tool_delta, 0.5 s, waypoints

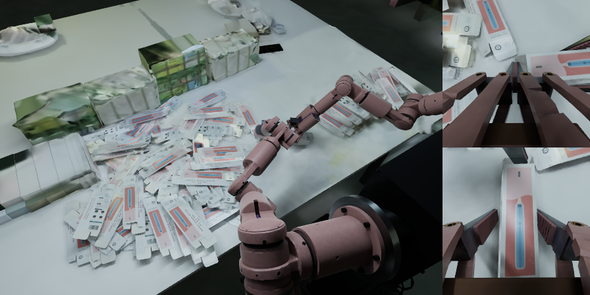R 277 947 840, -53 85 -1, -2 -1 100, 58. L 180 937 843, 3 82 57, 100 1 -7, 0. Camera 962, 0 77 64, 100 0 0

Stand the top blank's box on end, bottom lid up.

R500500497501500501479 L505501476500501500500
